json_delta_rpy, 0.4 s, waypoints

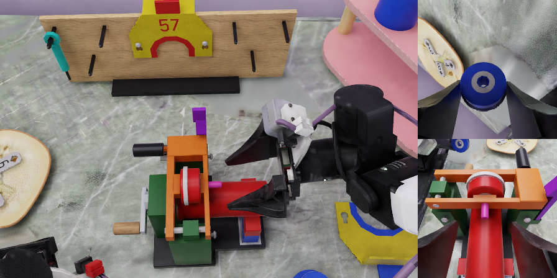R 252 -41 167, -5 99 -16, 100 5 -1, 68. L 146 276 80, 60 -5 -80, -78 -22 -58, 58. Camera 5 -10 706, 51 1 -86, 1 -100 -1

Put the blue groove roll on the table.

{"right": {"grip": 0.79}, "left": {"position": {"x": 5.0, "y": -68.1, "z": 1.5}, "rotation": {"roll": 23.2, "pitch": 2.7, "yaw": -7.9}, "grip": 0.52}}
